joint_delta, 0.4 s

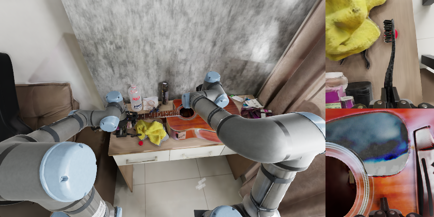R joints -78 -108 -99 -58 89 10, 619 -316 141, 9 1 -100, 3 -100 -1, 0. L joints -90 -96 -118 -56 90 90, 470 172 104, 0 -1 -100, -100 1 0, 11. Camera -86 -65 930, 68 0 -73, 1 -100 0

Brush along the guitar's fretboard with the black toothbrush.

R500500500500500500501 L497478450571501498489
